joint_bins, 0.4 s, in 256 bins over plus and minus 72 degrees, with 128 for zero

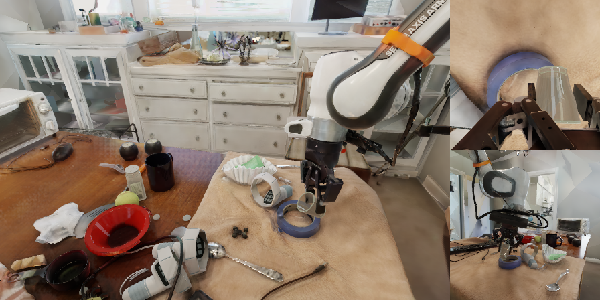R joints -11 7 11 -145 18 145 -59, 438 29 79, -8 21 -98, -67 71 21, 46. Camera 384 532 507, 45 -73 -51, -85 -52 -1

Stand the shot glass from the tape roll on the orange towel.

121 125 126 121 175 124 61 18
